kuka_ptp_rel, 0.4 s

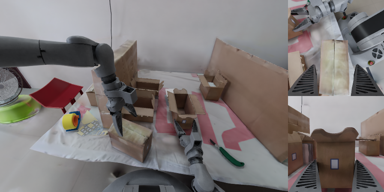R joints -67 -32 -33 -88 19 33 -33, 536 -235 82, 100 -4 -1, -4 -100 0, 114. L joints -53 57 107 -121 -27 32 -69, 408 101 209, -11 -23 -97, -90 44 0, 119. Base. Camera 45 26 669, 79 0 -62, 1 -100 1

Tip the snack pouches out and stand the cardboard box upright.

R: PTP_REL {A1 1.26, A2 1.67, A3 -0.59, A4 4.19, A5 -0.09, A6 2.79, A7 0.92}
R: GRIP(81.6)
